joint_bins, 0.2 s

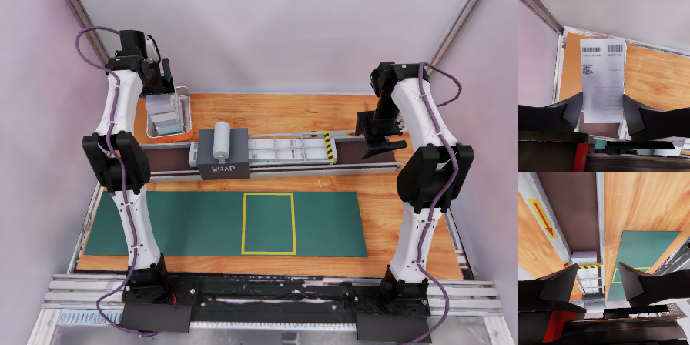R joints 5 124 124 -90 6 90, 411 -255 148, -1 -10 -99, -100 -8 2, 85. L joints 8 131 133 -49 -2 -3, 570 388 183, 66 14 -74, 20 -98 0, 79. Camera -111 20 855, 50 4 -86, 5 -100 -2

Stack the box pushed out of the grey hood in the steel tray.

128 128 128 128 128 128 255 128 129 131 125 128 128 255
